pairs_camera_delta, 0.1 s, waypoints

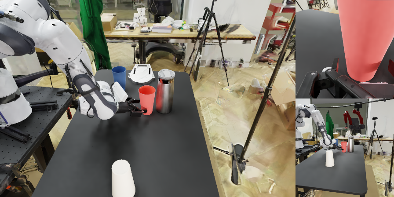R -24 42 1069, 83 2 56, 46 55 -70, 87. Camera 717, 1 -80 -60

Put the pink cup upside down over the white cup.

position x=+22 y=+12 z=+18 rotation rx=-1.4 ry=+0.2 rz=+0.2
